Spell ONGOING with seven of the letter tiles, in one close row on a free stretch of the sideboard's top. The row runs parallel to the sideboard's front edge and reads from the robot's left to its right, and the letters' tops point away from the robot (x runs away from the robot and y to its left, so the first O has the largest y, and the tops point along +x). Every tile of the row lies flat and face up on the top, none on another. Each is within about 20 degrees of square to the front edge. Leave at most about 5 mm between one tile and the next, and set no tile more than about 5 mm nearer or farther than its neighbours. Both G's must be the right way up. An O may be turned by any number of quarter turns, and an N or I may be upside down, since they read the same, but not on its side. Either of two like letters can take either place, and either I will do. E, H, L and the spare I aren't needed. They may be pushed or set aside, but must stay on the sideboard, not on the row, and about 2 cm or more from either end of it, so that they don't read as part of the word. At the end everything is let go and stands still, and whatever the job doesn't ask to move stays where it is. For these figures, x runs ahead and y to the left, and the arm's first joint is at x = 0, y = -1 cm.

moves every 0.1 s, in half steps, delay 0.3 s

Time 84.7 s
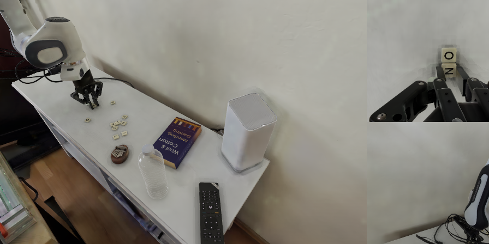C544 R398640420500600499563501578018e375475382

R502500501500500500509
hold
hold
hold
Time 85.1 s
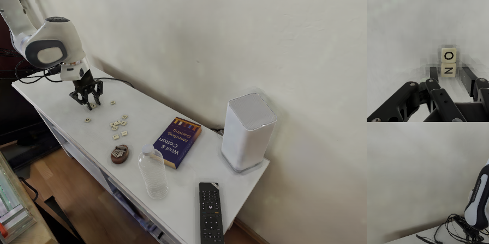C544 R398640420500600499563501578035e375474381

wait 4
R502476501
R502452501
R518446505501514498500
R530448508501526498500
R552464513501538498500
R569484516498542499500
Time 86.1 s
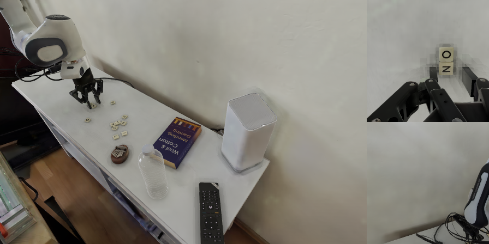C544 R399638420499600499564501577035e375473381

R558496516498532499500
R559510521498530499500
R553518525499530497500
R548524524499528497500
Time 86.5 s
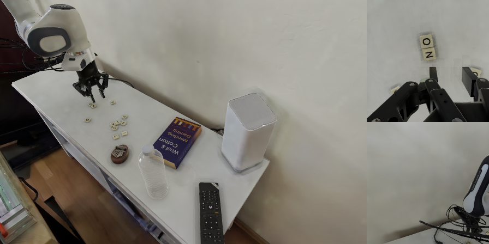C544 R406631421499600500576501565035e374469378

R545536523499532497500
R537544520499532497500
R531544517499530497500
R522546514499520497500
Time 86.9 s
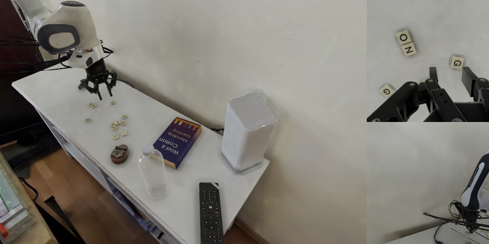C544 R413631423499600500585501553035e375470378

R517544511499512497500
R515542510
R513538510
R512538511
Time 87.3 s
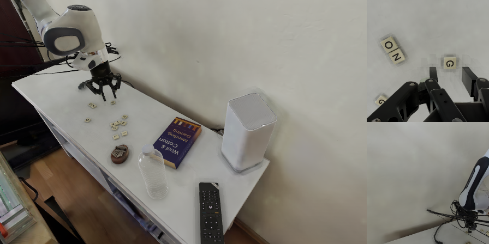C544 R416634424499600500591501540035e376473381

R510538510
R510532510
R512528511
R512524511
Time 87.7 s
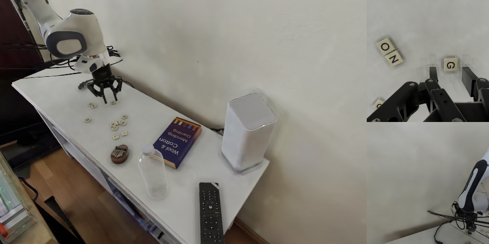C544 R416637424499600499592501539035e376476382

R513520514
R511520513
R511520513
R511520509
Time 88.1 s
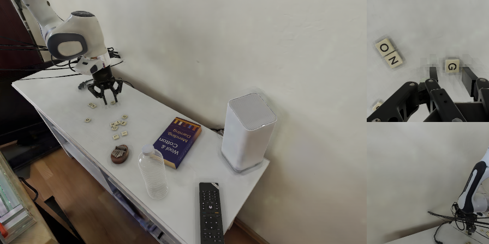C544 R416638424498600499592502539035e377477383

R509516505
R505508503
hold
R499496502
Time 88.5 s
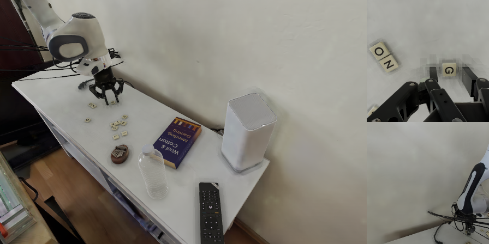C544 R417640425500600500592500539035e377478383

R499496502
hold
hold
R499496497
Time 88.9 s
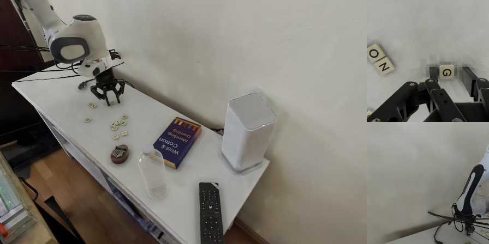C544 R418641426500600500592500539035e378480384

R499498497
R499498497
R499496497
R499498497
R499498497
R499498497
R499498497
R499498497
R499498497
R499498497
R499498497499498502466
R499498497499498502466
R499498497499498502469
R499498497499498502479
R497498496499498502483
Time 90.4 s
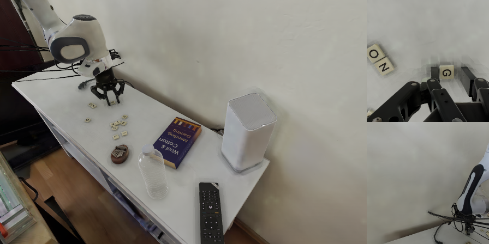C544 R418641426500600500592500539022e378480384

R497498496499498502483
R497498498499498502483
hold
hold
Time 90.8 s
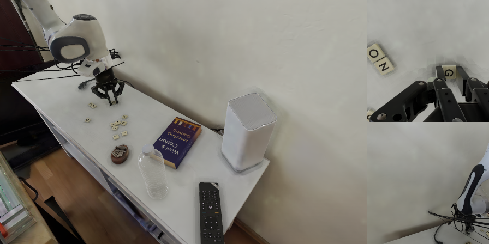C544 R418641426500600500592500539017e378479384

hold
hold
R500474500
R502448501
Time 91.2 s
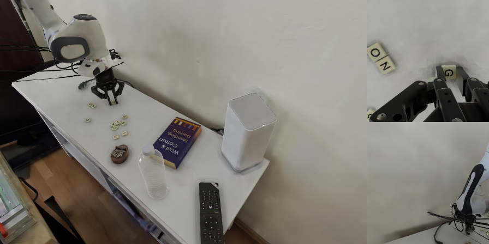C544 R417641426500600500592501540017e378479384

R484436487501486498490
R464430473499472497490
R438452454499462497490
R426476443499458497490
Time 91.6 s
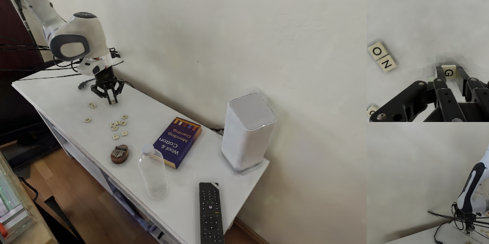C544 R418638426499600500592501540017e377477383

R440492451500466496490
R457514462500466496490
R473528474500468496490
R485534485502470497490
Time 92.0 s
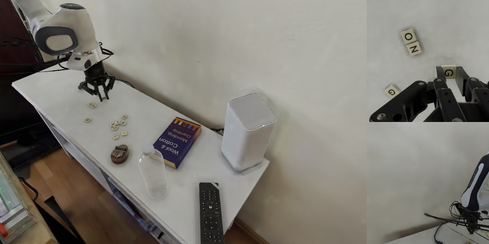C544 R408632419498600499583502556017e375469378

R498534495503466495490
R506536501503460495490
R509536505503470495490
R509538505503482495490
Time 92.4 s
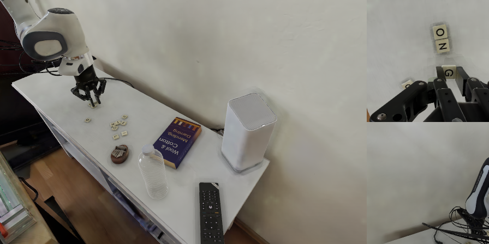C544 R403634415498600499573502569017e376469377

R507532508503490495490
R504530509502494497490
R502528513
R498524520
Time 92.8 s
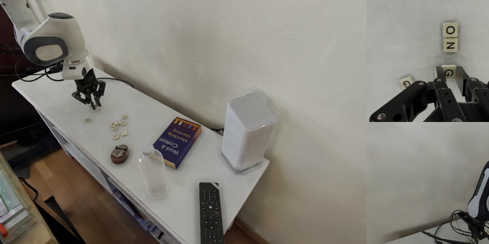C544 R403636414498600499564502577017e378471378

R498522524
R500520525503498495490
R504520523503500495490
R504520521503500495490
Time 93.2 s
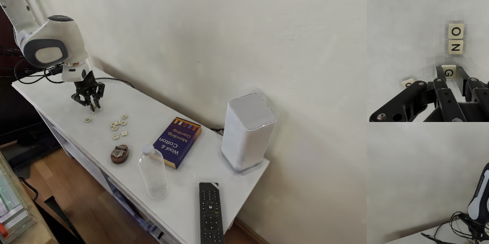C544 R402638413498600498563503578017e378472378

R505520519503500495490
R505520519503500495490
R505520519503500495490
R505518516
R502514513
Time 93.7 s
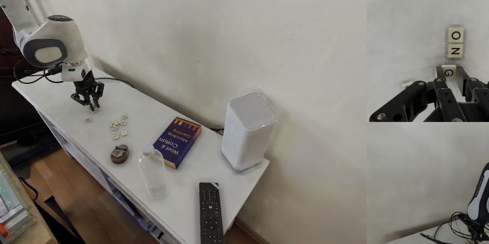C544 R401638414498600499563502578017e378472379

R500508509
R499502506
R498498503
R497496501
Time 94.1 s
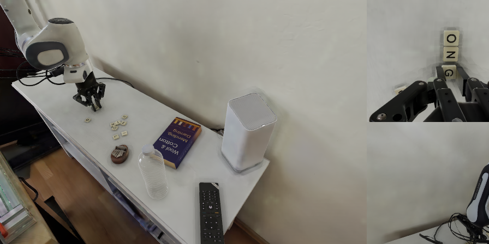C544 R402641416500600500562500578017e379474380

R498496499
hold
R499496497
R502496497
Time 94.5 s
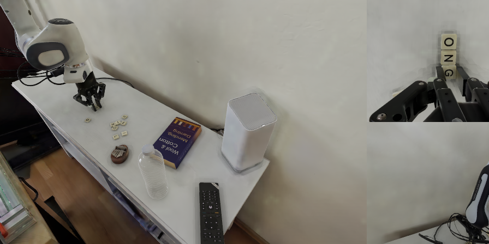C544 R402641417500600500563500578017e378475381

R502496497
R501496498
R499498497
R498498499
R497498498
R499498497
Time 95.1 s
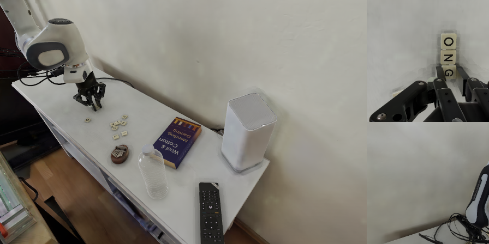C544 R402641417500600500563500578017e378475381

hold
hold
hold
R497498498
R497498498
R497498498
R497498498
R497498498
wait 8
R500500500500500500517
R500500500500500500517
R500500500500500500517
R500500500500500500509
hold
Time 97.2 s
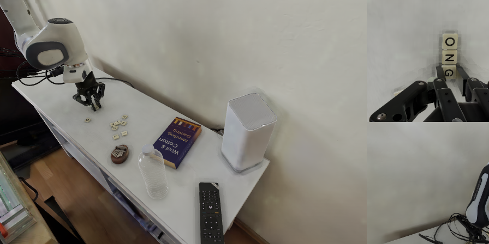C544 R401640417500600500563500578021e378474381

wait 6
R500476500
R500452500
R514444483500516500500
R528444465500530500500
R544458442500540500500
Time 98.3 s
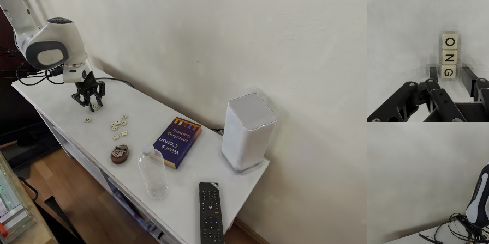C544 R401639417500600500562500578035e378473379

R554474427500544500500
R550486430500538500500
R555494430500538500500
R558496429501540498500
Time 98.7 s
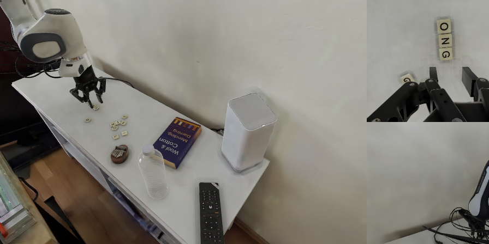C544 R406632411500600499573500568035e378467375

R554498441504536497500
R555500439504536497500
R557502438504538497500
R553502442504534497500
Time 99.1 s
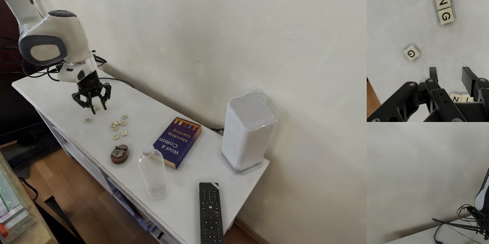C544 R414632400499600498585502553035e383466371

R556506440502538497500
R555510442502538497500
R547510453502534497500
R539522462502538497500
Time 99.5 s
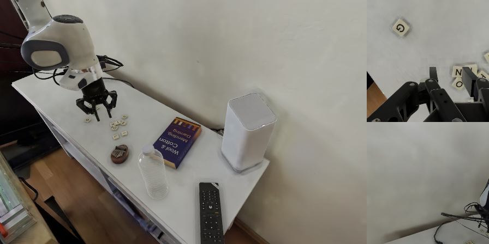C544 R420632391498600498592502540035e389465368

R530530471502540497500
R522532480500534496500
R517534491500538496500
R516532500500544496500
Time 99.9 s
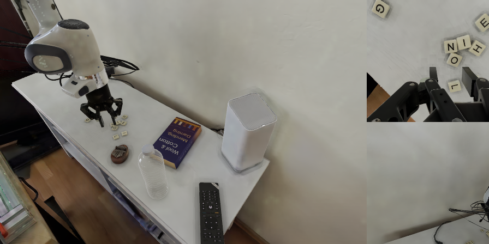C544 R427633383498600499598502521035e395466364

R515532506501550494500
R516532509501552494500
R517532510500538496500
R517534510500524496500
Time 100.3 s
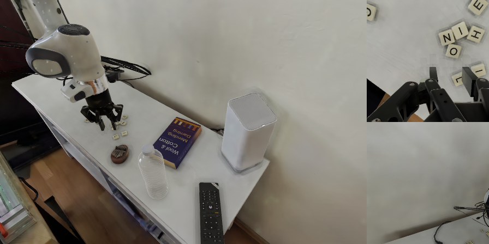C544 R427635381498600499600502501035e397468364

R519532515500514496500
R518532517500510496500
R517530519500508496500
R516528516498506495500
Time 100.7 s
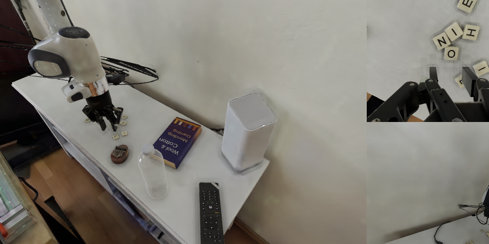C544 R427636382498600500599502488035e398469365

R515526515498506495500
R513522514498504495500
R517520511498504495500
R517520507498504495500
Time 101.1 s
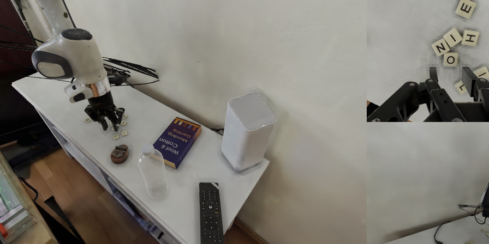C544 R427638383498600500599502487035e399471366

R519520503497506496500
R517520503497506496500
R515518502497506496500
R511518504
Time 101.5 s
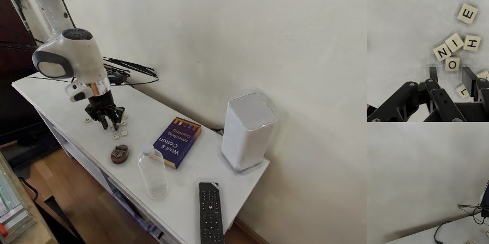C544 R427638385498600500599502487035e398471367

R511518504
R511518504
R510514503
R506508501
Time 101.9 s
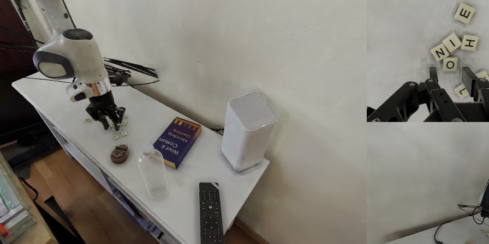C544 R428639385499600500599501485035e398472368

R504502500
hold
R501496498
R501496498
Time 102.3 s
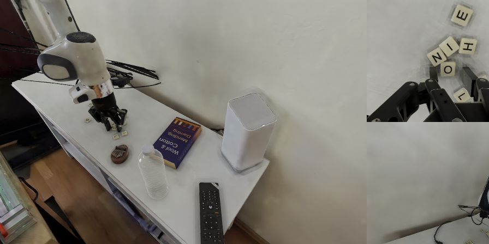C544 R429641385499600499599501484035e398474370

R499496497
R499496497501498498466
R499496497501498498466
R497496498500498500469
R495498497502498501479
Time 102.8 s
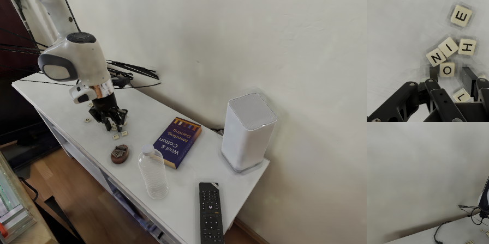C544 R429641385500600499599500484031e398474370

R496498495502498501483
R497498496502498501483
R498498495499498502483
R500498496
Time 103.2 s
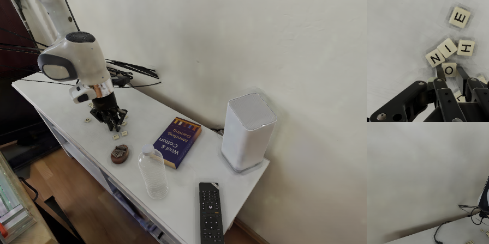C544 R429641385500600500599499484017e399474369

hold
hold
hold
R497472501
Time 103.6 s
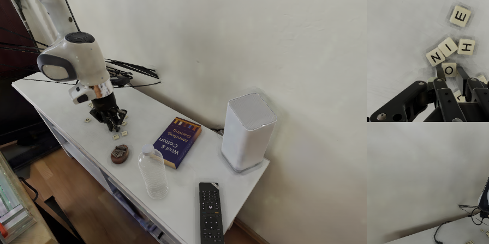C544 R429641385500600500599500484017e399474369

R496448503
R490442515502486501490
R479444530503472499490
R464458544502460501490
